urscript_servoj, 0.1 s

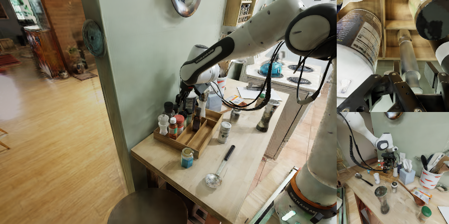R joints -1 16 2 -117 10 149 -29, 654 26 124, 24 9 -97, -35 94 0, 42. Camera 37 566 629, 66 -49 -57, -59 -81 0
servoj([-0.0183, 0.2726, 0.0436, -2.0503, 0.1825, 2.5960, -0.4996])
rq_move(132)

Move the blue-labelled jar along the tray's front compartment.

servoj([-0.0137, 0.2789, 0.0387, -2.0395, 0.1705, 2.5898, -0.4918])
